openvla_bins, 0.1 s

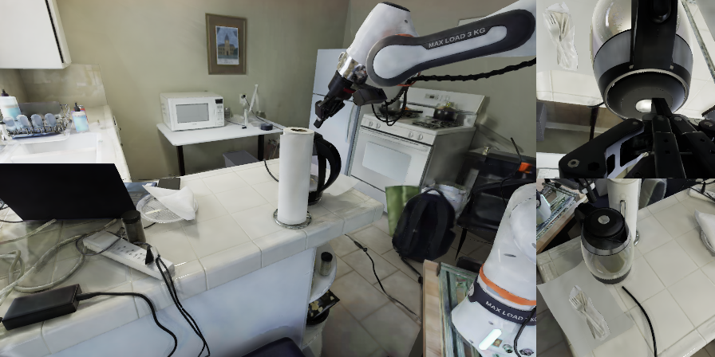R 158 -173 817, -38 64 67, -73 25 -64, 0. Camera 468, 3 -91 -42

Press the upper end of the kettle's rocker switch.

134 134 123 128 128 128 0
